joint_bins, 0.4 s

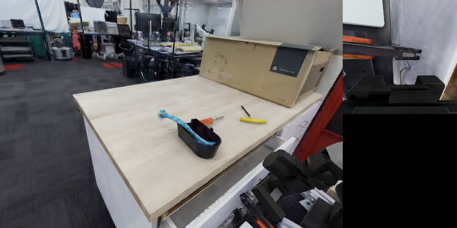R joints 25 74 11 -3 10 -68, 200 15 -119, 42 0 -91, 91 1 42, 26. Camera 98 558 393, 69 -55 -48, -59 -80 8

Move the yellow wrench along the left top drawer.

124 45 147 47 127 133 93
